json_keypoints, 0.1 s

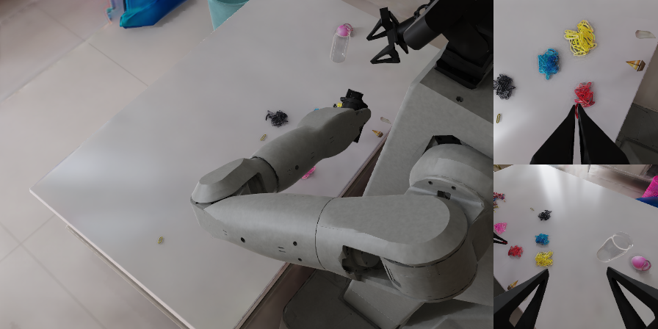R 419 -476 146, 57 48 -67, 64 -77 0, 89. L 349 -224 54, 23 -30 -92, -93 -36 -11, 5. Camera 21 564 1209, 34 -40 -85, -76 -65 0
{"right": {"points": [349.8, -533.6, 226.3, 383.6, -434.2, 146.6, 453.4, -518.1, 146.3]}, "left": {"points": [321.4, -187.6, 164.6, 337.4, -228.6, 52.3, 360.2, -219.8, 55.1]}}

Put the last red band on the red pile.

{"right": {"points": [349.8, -533.4, 226.1, 383.3, -433.7, 146.4, 453.7, -518.0, 146.2]}, "left": {"points": [312.8, -200.1, 155.9, 329.5, -240.8, 43.7, 349.3, -233.3, 46.0]}}
